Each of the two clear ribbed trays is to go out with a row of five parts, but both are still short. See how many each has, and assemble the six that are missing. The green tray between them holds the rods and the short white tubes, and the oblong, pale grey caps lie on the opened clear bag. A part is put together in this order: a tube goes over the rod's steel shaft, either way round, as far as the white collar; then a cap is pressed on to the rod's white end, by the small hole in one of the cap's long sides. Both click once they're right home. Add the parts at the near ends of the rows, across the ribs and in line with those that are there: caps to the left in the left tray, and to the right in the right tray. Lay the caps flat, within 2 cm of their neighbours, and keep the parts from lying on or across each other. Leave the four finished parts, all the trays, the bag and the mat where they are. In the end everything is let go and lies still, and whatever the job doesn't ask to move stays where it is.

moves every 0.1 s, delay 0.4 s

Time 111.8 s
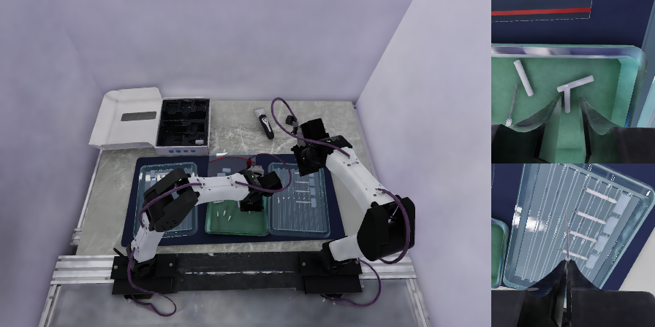C559 R556707369488592539596500530004 L513737348501593536600500497012

L497501498
L497501498
L497501498
L497495498
L497490498
L497478500500503501497
L497466501500506500497
L499458507503519497497
L504450513505531492497
L509449522511545487497
L510456526515555485497
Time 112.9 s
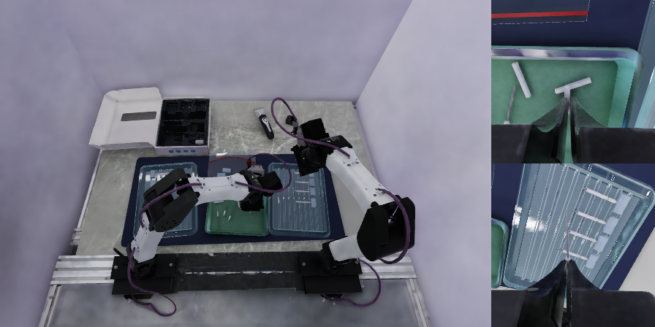C559 R556707369488592539596500530004 L512737348500593536600502496004

L513463528523561486497
L520465529529565486497
L526461531538565487497
L529455533545565486497
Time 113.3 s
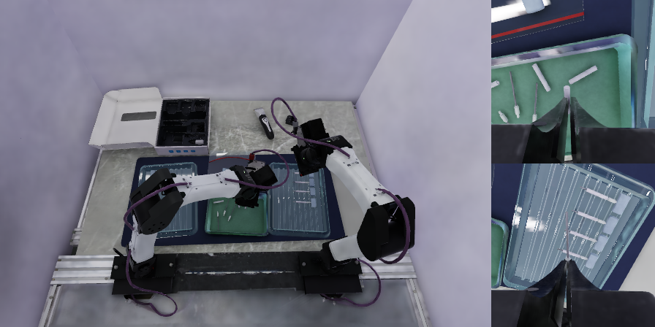C559 R556707369488592539596500530004 L508728351514591539594500467004

R491500495498496500497 L530451534551560487497
R481499491496492499497 L531448535555557488497
R460499481492484497497 L532445535560552489497
R442496471488476495497 L531442534564548490496
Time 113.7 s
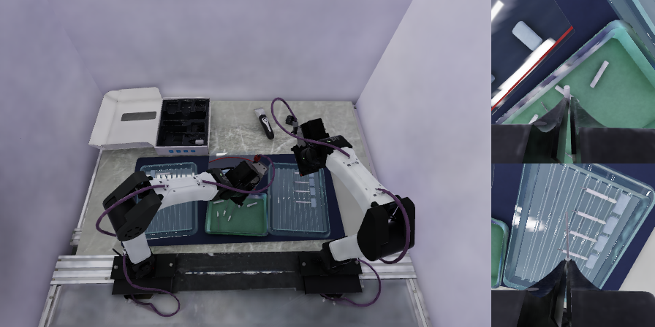C559 R556707369488592539596500530004 L506727357540581543563510423004

R435491472488474494496 L530439533568544491497
R437488476489476494497 L529434532572541492497
R458489486492485495497 L529434530574536493496
R475491493495491496497 L527438526575532495497
